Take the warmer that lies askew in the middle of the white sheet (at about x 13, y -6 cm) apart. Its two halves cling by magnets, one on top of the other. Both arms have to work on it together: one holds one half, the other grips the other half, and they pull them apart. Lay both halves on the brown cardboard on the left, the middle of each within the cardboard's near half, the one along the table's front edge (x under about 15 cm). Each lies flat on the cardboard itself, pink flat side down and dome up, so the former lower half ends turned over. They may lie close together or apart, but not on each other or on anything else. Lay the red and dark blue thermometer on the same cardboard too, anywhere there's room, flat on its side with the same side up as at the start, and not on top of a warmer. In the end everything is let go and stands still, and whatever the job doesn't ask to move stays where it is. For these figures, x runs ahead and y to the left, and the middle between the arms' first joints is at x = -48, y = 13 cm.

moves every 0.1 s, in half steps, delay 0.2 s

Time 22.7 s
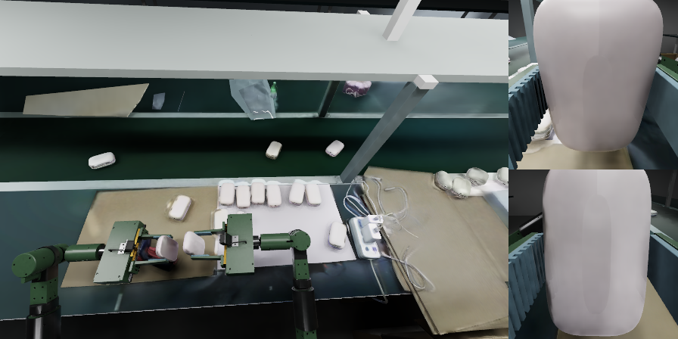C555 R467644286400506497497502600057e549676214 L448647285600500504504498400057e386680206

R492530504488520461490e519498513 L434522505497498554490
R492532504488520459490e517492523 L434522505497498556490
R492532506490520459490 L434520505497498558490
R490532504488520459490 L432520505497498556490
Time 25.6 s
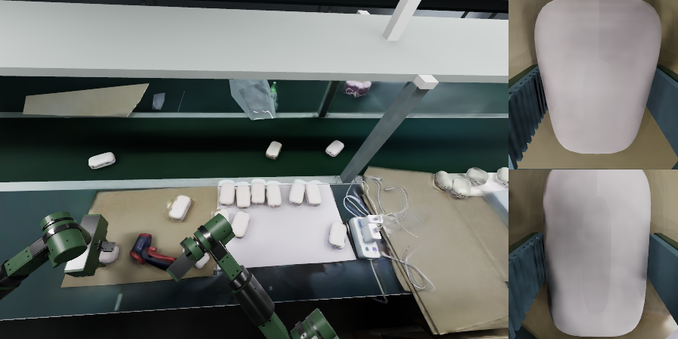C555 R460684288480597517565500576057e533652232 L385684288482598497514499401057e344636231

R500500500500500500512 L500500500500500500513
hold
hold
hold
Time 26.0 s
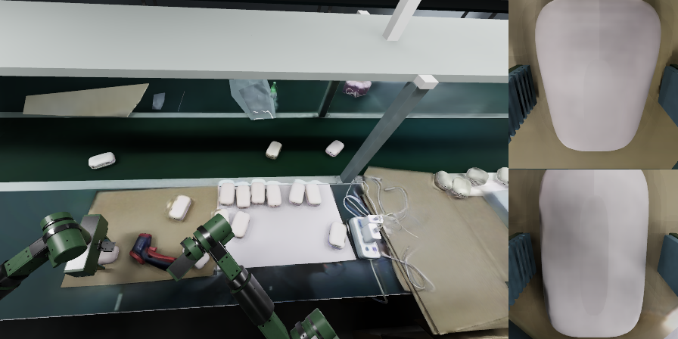C555 R461684289481597517566499575073e533651232 L385684288482598497514499401074e344636231

R500488500 L500490500
R500478500 L500480500
R508458492 L494460496
R517440485 L488442491
R531436473 L475436483
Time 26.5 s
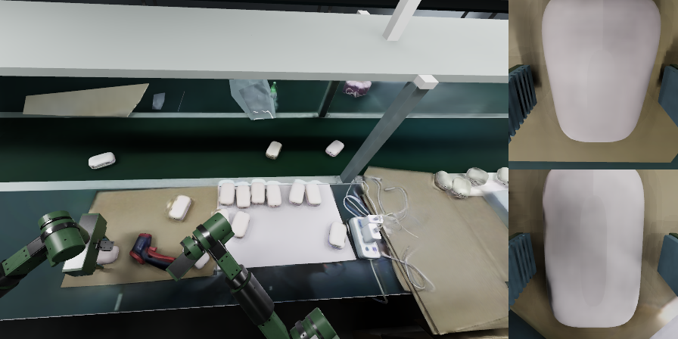C555 R461681288481597517566499576073e533650232 L384682288482598497514500401074e343635231

R544438464 L465434474
R535454470 L471450479
R523472479 L481468487e468462492
R512486491 L490486496e478470495
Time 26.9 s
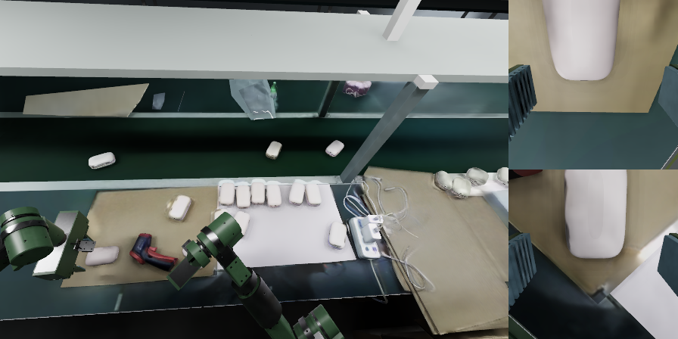C555 R467668282481597517565499576073e535649234 L379669284482598497514500401074e339629231

R504496498 L494494500
hold
hold
hold
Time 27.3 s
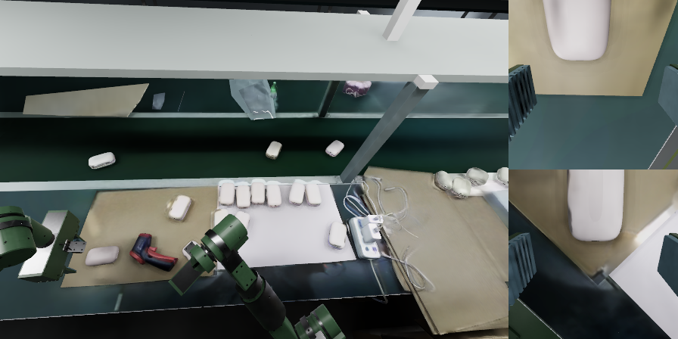C555 R470665280481597517565499576073e536650234 L377666283482598497514500401074e336625230

hold
hold
hold
hold
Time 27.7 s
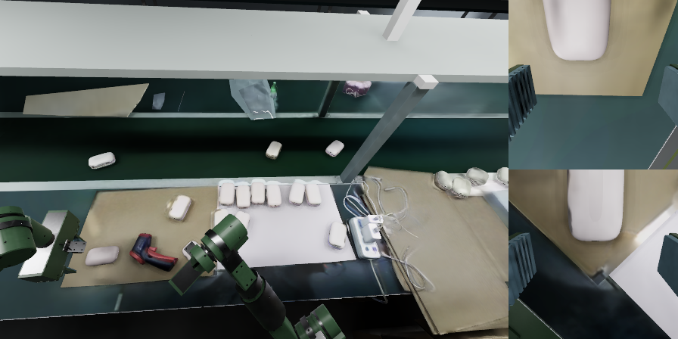C555 R470665280481597517565499576073e536650234 L377666283482598497514500401074e336625230

hold
hold
hold
hold
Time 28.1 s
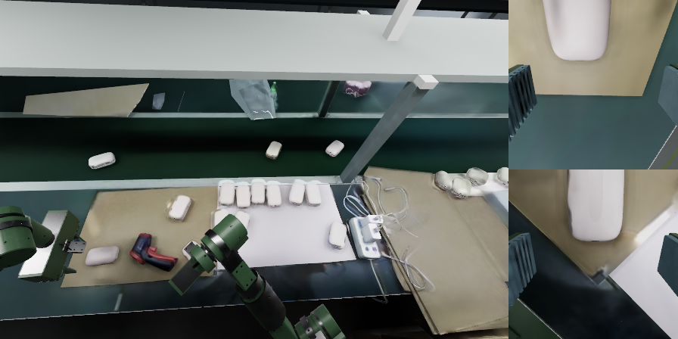C555 R470665280481597517565499576073e536650234 L377666283482598497514500401074e336625230

hold
hold
hold
hold
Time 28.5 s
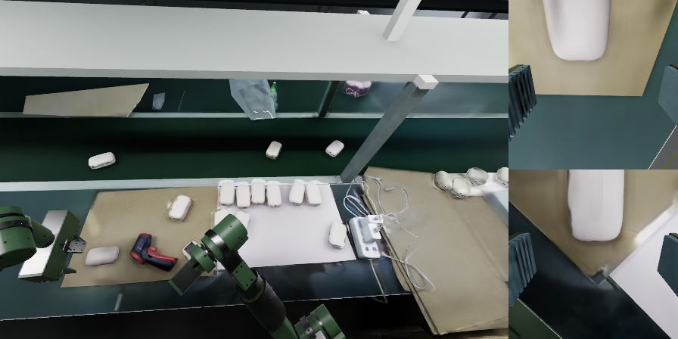C555 R470665280481597517565499576073e536650234 L377666283482598497514500401074e336625230

done
